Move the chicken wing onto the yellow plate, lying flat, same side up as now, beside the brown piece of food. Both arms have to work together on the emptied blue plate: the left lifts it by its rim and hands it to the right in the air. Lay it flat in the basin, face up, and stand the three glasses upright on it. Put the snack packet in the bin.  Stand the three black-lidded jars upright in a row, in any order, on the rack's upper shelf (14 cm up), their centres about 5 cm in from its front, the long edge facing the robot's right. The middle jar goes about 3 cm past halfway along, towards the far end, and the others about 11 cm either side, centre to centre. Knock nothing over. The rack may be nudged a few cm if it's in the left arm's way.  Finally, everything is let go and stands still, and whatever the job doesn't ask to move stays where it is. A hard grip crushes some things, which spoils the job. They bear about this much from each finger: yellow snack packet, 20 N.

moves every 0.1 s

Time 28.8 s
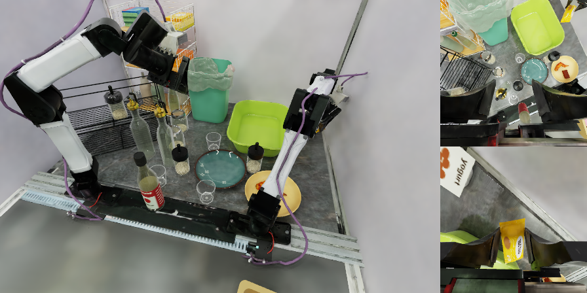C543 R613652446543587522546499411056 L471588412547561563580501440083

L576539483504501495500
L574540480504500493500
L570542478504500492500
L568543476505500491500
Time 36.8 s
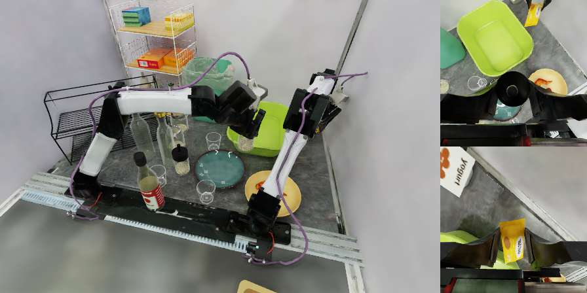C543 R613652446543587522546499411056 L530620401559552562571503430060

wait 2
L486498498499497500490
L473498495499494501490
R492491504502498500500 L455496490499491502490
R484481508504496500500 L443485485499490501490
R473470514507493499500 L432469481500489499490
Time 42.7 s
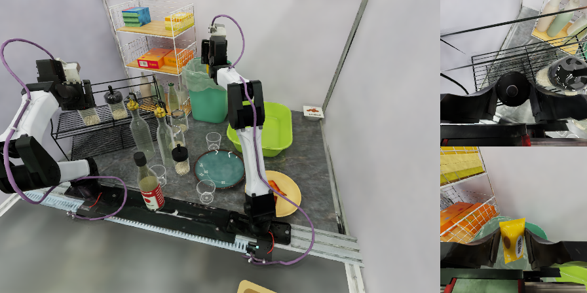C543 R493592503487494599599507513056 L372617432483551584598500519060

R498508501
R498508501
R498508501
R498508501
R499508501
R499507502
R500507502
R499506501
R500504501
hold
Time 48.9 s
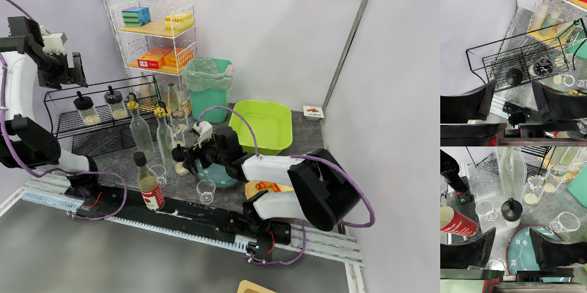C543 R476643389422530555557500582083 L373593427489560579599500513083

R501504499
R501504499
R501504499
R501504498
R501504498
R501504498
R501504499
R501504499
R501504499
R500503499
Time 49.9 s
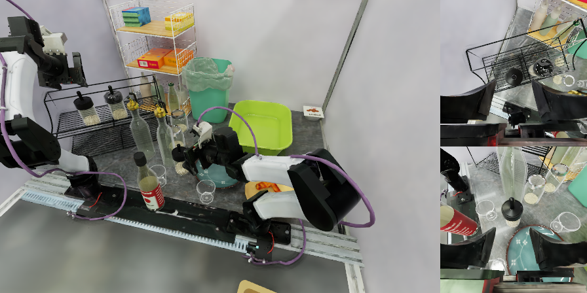C543 R476643389421530554557500582083 L373593427489560580599500513083

R500502499
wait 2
R490494510503502503500
R480488520506503506500
R472492526506503506500
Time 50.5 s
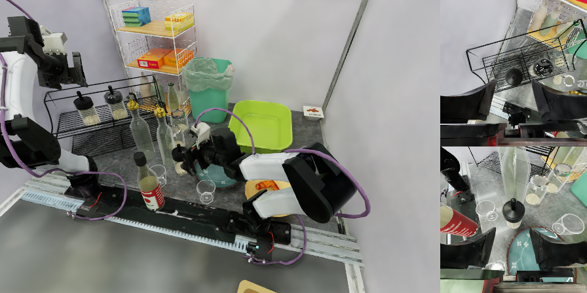C543 R474646389421531553555500583083 L373593427489559580599500513083

R469494529505503506500
R469488529506503507500
R469479529507503508500
R473478526507503508500
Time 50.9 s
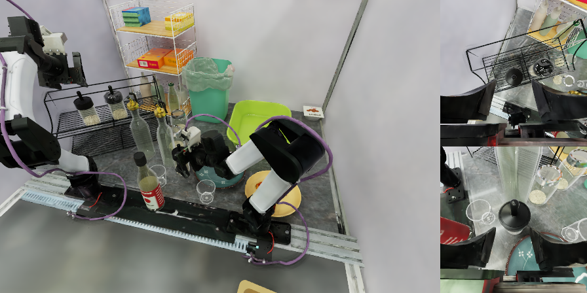C543 R467653394422535551555501584083 L373593427489559580599500513083

R478483522505503506500
R485483517504503506500
R489481514504503506500
R491478512504503506500
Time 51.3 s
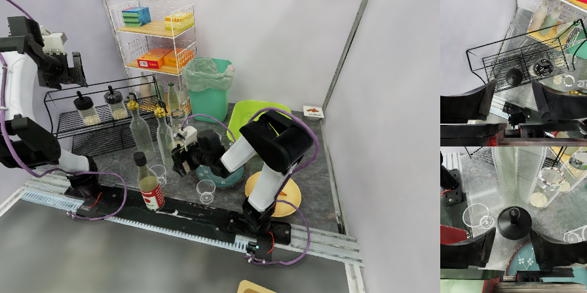C543 R464655395421535551555501584083 L373593427489559580599500513083

R492478512504503506500
R492479512504503506500
R492479511504503506500
R493481510504503505460
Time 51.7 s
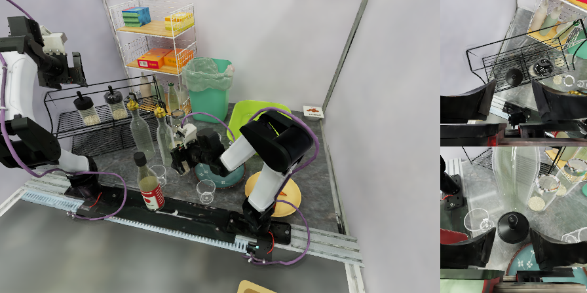C543 R463651397421531553556501583078 L373593427489559580599500513083

R496488506502502503460
R499495503501501501468
R500497501501500501480
R499497501501500501480
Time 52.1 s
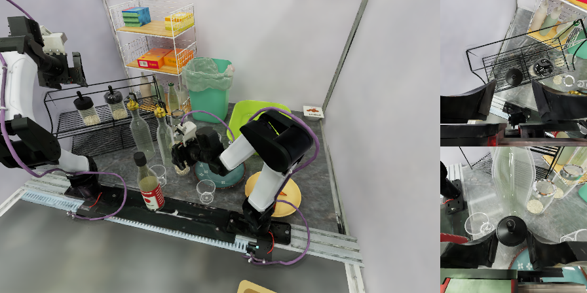C543 R462650398422530554557501582061 L373593427489559580599500513083

R499497501501500501480
R502493499499500498490
R505489496496499495490
R509484491496500495490
R511480486496500496490
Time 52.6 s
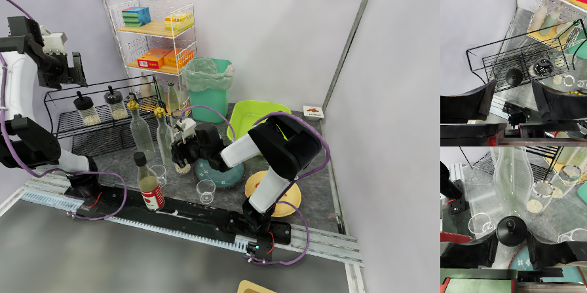C543 R463646397422532554557501582061 L373593427489559580599500513083

R514476480497500496490
R516473477496500495490
R514464478497500497490
R512458482498500498490
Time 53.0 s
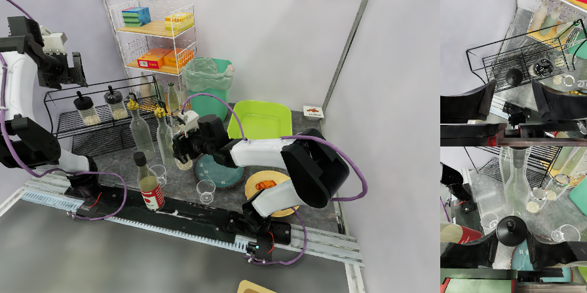C543 R467634392422532554558501582061 L373593427489559580599500513083

R508463488500499500490
R505472491501499500490
R503489494
R502498495
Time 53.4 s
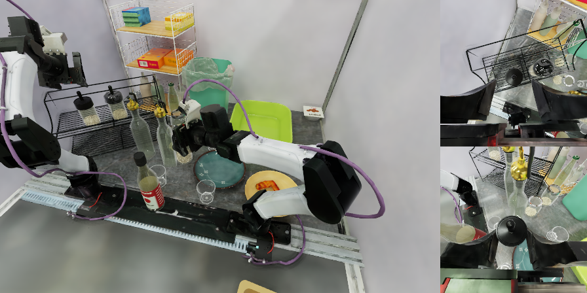C543 R468624390422529555557500582061 L373593427489559580599500513083

R501500498
R500497499
R499495499
R499494500
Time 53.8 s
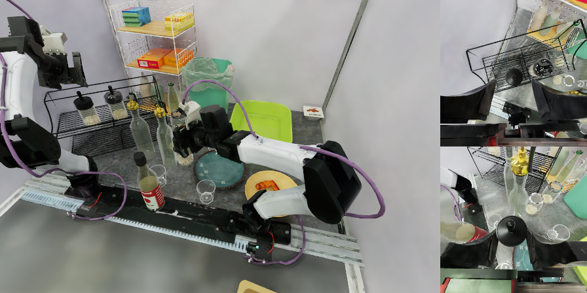C543 R468626389422532554557501582061 L373593427489559580599500513083

R499494500
R499495500
R499496500
R500498500
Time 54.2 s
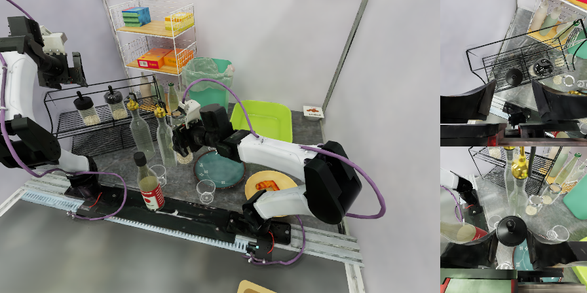C543 R468624389422531554557500582061 L373593427489559580599500513083

hold
hold
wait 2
R501496506500496499490
R501491512499493498490
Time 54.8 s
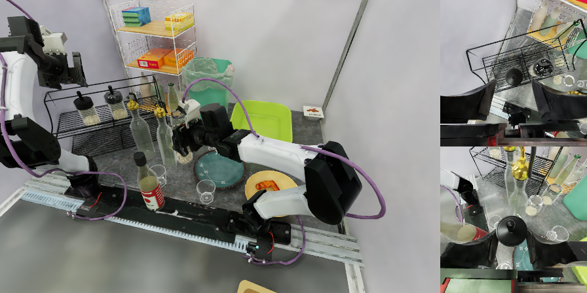C543 R468623390421531554556500583061 L373593427489559580599500513083

R504484525499492497490
R506483534499492497490
R506482543498493497490
R505481548497493497490
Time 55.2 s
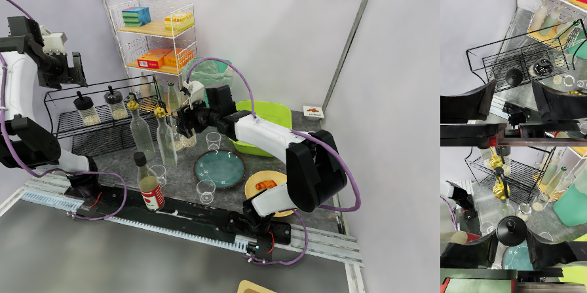C543 R471614404421531553556499583061 L373593427489559580599500513083

R495479553497493498490
R488478554497493499490
R473481550496492500490
R463483547495491501490
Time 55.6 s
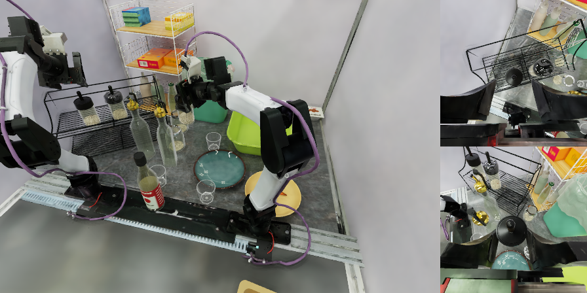C543 R466604424420531552554498584061 L373593427489559580599500513083

R452484541494492502490
R445485536494492502490
R438488529494493503490
R435490526495495503490
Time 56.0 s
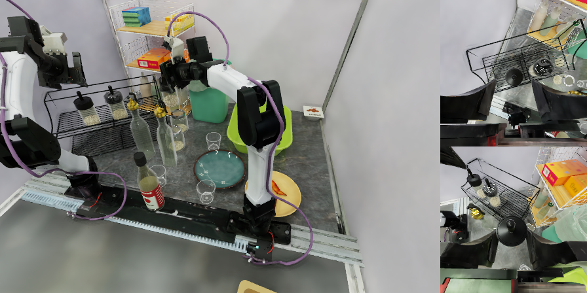C543 R452596437416528547549499587061 L373593427489559580599500514083

R438500526495496503490
R442509527496498502490
R449516525497498502490
R454520523499498502490
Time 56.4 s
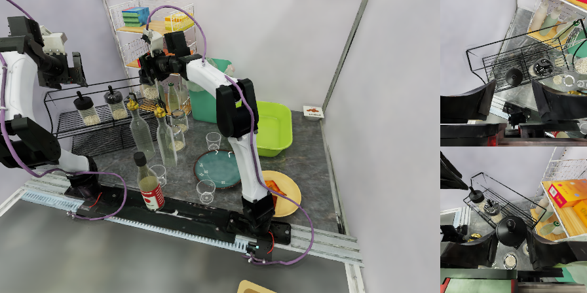C543 R430594447413523543544499590061 L373593427489559580599500514083

R465523517500498503490
R472522514501498504490
R483532510499499500490
R489540508498500497490
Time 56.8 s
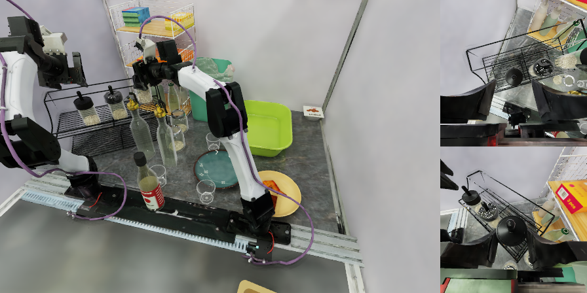C543 R422600451412523541542499591061 L373593427489559580599500514083

R493544505497500494490
R494548502497500493490
R496542500496499494490
R498537499495499495490
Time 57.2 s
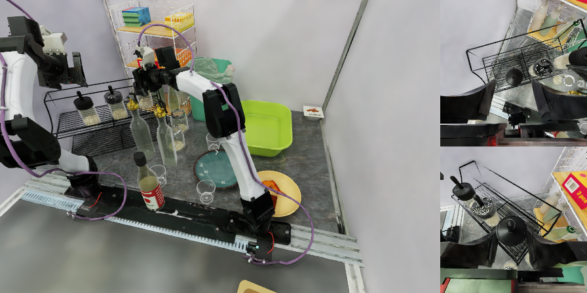C543 R421608452413527541542499591061 L373593427489559580599500514083

R499528500496499496490
R500523500497499497490
R500521499497499497490
R500521499497499497490
R500521499497499497490
R500521499497499497490
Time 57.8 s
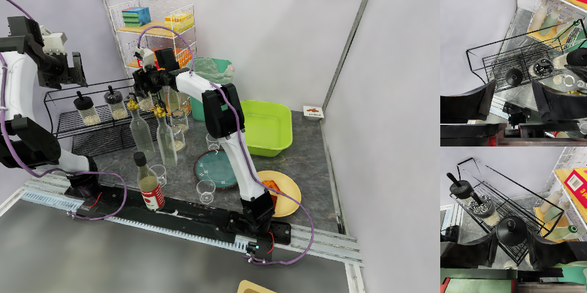C543 R421610452413528540542499591061 L373593427489559580599500514083

R500520499497499497490
R500517498497499498490
R500511498
R500503498
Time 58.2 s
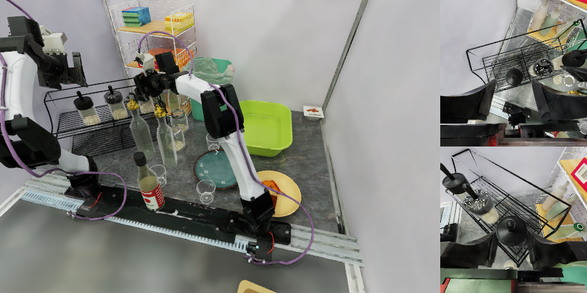C543 R421614452413530540542500591061 L373593427489559580599500514083

R500501498
R500501498
R500501498
R500501498
R500501498
R500501498
R500501498
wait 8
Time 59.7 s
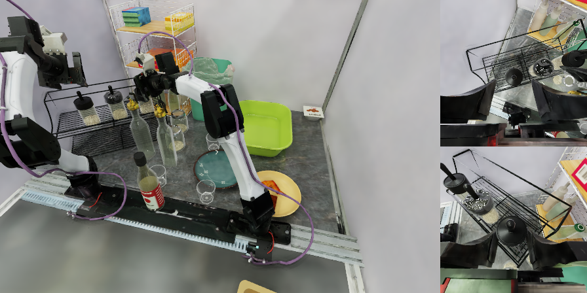C543 R420614452413530539541500591061 L373593427489559580599500514083

R500501499499500499524
R501501499499500499524
R501501499499500499522
R501498501
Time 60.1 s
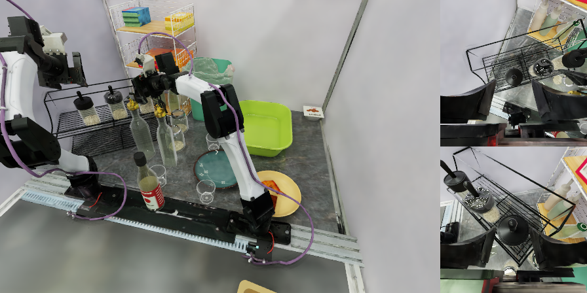C543 R421615451413532538540502591083 L373593427489559580599500514083

R500497502
R500496502
R500495503
R508491497500500500500 L507501487497498499467
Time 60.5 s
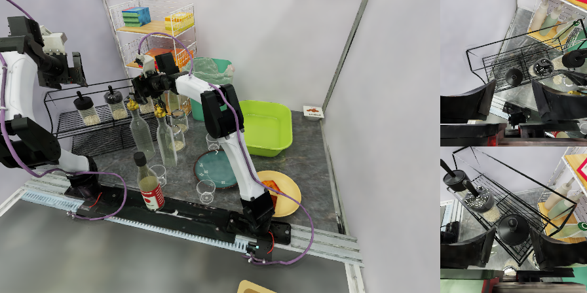C543 R421616451413532538540502591083 L373593427489559580599500513079

R517487491498499499500 L514501474495497498467
R527478486 L525504462492498497476
R537467482500499500500 L531506454491498496500
R540463484502499501500 L532513454490498496500
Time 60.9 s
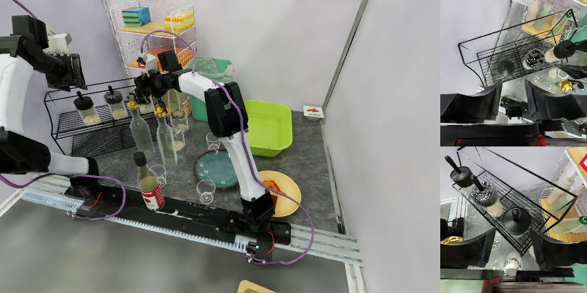C543 R426613447413535536540505592083 L382591420493562578600499509051

R538466486504498501500 L530520458489497496500
R535479491502496501500 L526525464489497496500
R534495495499494500500 L522528470488496497500
R544506503497494499500 L519530475489494498500
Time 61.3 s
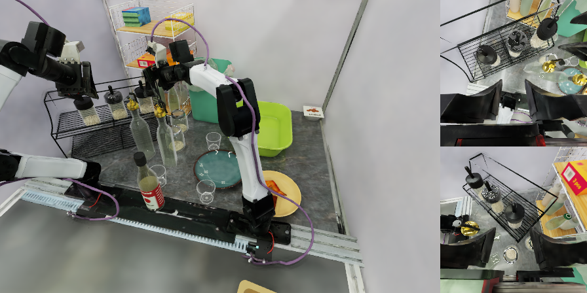C543 R436605445412532534537503593083 L395595410504567575600495499051

R555509508497495499500 L519531478489495499500
R567507507498498499500 L524529480490495500500
R573502502500500499500 L528527483491496501500
R572497486501503498500 L539525482493498500500
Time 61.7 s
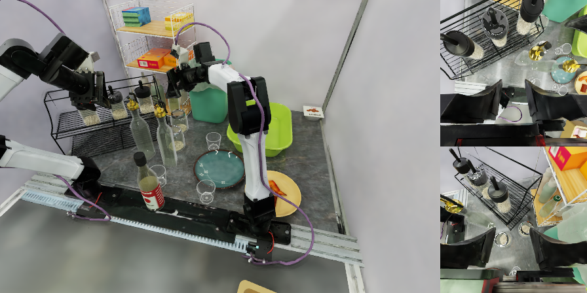C543 R457609450413536535540507591083 L407601403513572568599490491051

R569494474502504498500 L545524482494498500500
R565495457501506497500 L553519478496499499500
R563495448501508496500 L559514477498499499500
R561498441500509495500 L562511475499499500500
